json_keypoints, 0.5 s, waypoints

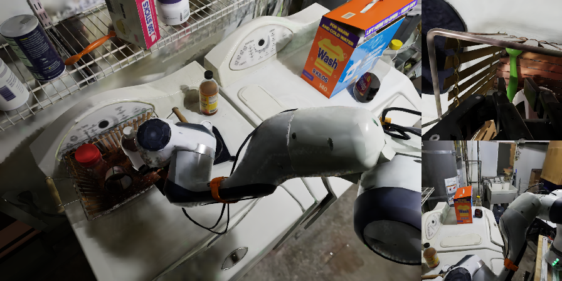R 492 618 53, 33 12 -94, -62 78 -12, 24. Camera 70 474 813, 55 -2 -84, -5 -100 -1
{"arm": {"points": [452.4, 603.5, 165.7, 505.9, 600.9, 56.1, 478.9, 634.9, 50.9]}}

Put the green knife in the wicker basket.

{"arm": {"points": [441.3, 593.8, 265.5, 495.7, 591.0, 156.2, 468.1, 625.9, 150.8]}}
